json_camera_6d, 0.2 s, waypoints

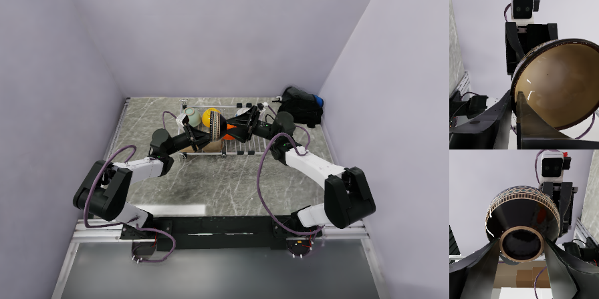R 21 -87 700, -92 -35 15, -6 52 85, 55. L -49 -51 735, 90 -42 15, -11 -53 -84, 9. Camera 855, 2 -51 -86
{"right": {"position": [0.021, -0.087, 0.700], "rotation": [0.379, -0.777, 0.502, -0.062, 0.520, 0.852], "gripper": 0.055}, "left": {"position": [-0.049, -0.051, 0.735], "rotation": [-0.428, -0.738, 0.521, -0.108, -0.531, -0.840], "gripper": 0.009}}

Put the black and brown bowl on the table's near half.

{"right": {"position": [0.020, -0.088, 0.696], "rotation": [0.376, -0.777, 0.504, -0.072, 0.518, 0.852], "gripper": 0.038}, "left": {"position": [-0.049, -0.060, 0.735], "rotation": [-0.442, -0.746, 0.498, -0.108, -0.507, -0.855], "gripper": 0.000}}
